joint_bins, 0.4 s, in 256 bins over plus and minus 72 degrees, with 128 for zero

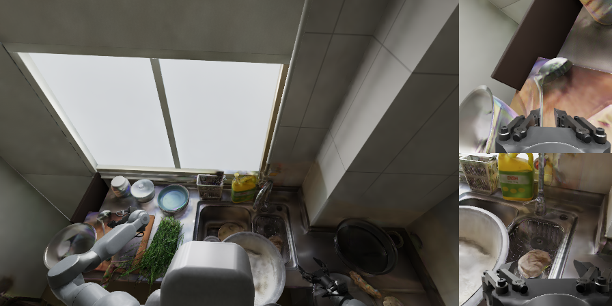R joints 83 -73 -86 116 4 -29 -78, 297 -458 410, 75 30 -59, 38 -92 2, 89. L joints 16 -33 39 -80 -103 33 -87, 484 592 315, 17 80 -57, 46 -58 -68, 23. Camera -58 -62 1542, 68 0 -73, 3 -100 3

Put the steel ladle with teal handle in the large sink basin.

128 128 128 128 128 128 128 255 125 128 133 128 126 126 128 63
